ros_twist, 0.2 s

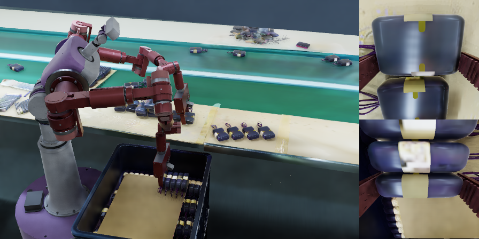R 381 -196 -143, 2 -2 -100, -33 -94 1, 87. L 532 79 19, 16 -6 -99, -32 -95 1, 92. Camera 266 -1612 1173, 11 82 -56, 99 -14 0

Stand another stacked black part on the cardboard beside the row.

right_twist: {linear: {x: 0.002, y: -0.002, z: -0.001}, angular: {x: 0.00, y: 0.00, z: 0.00}}
right_gripper: {position: 0.051}
left_twist: {linear: {x: 0.005, y: -0.001, z: -0.003}, angular: {x: 0.00, y: 0.02, z: 0.01}}
left_gripper: {position: 0.052}
